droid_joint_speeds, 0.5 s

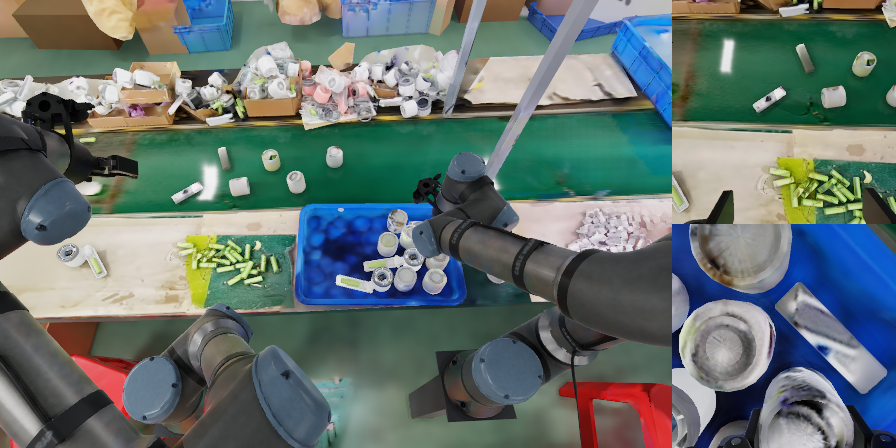R joints -66 -90 -135 -46 90 -18, 399 -321 54, 0 0 -100, 66 -75 0, 59. L joints -44 -52 -110 -86 70 41, 370 413 426, 48 1 -88, 2 -100 0, 87. Camera -98 -22 975, 51 -1 -86, -5 -100 -2

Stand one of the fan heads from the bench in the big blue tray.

[0.00, -0.01, -0.01, 0.02, 0.00, 0.00, 0.55, 0.00, 0.00, 0.00, 0.00, 0.00, 0.00, 0.00]
